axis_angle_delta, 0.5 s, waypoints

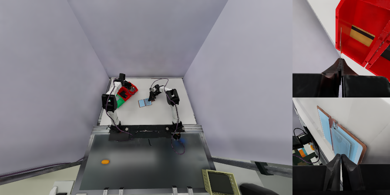R 355 -30 27, -19 79 -58, 14 -56 -82, 0. L 511 230 155, 47 -35 -81, -66 47 -59, 0. Camera -162 13 954, 51 -1 -86, -1 -100 0

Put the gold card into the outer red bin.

right position: -0.3 -1.0 -2.8; rotation: -1.00 -0.06 0.04 4.6
left position: 0.5 0.2 -0.8; rotation: 0.58 0.74 0.34 1.1; gripper: 0.0
